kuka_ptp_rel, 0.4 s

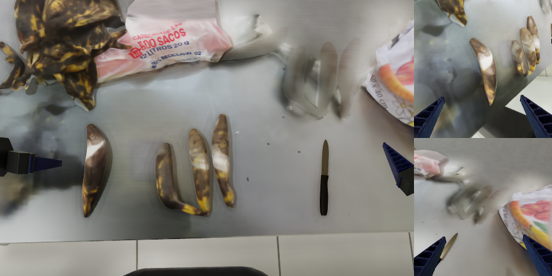R joints 38 -65 -58 -123 -105 57 -114, 344 -421 154, 77 30 -56, 37 -93 2, 103. L joints -20 65 9 -117 104 87 66, 324 190 97, 15 -65 -74, -27 -75 60, 103. Camera 154 9 856, 25 -12 -96, -3 -99 11

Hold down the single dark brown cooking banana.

L: PTP_REL {A1 -15.53, A2 2.45, A3 -10.84, A4 2.33, A5 -4.22, A6 6.65, A7 -12.98}
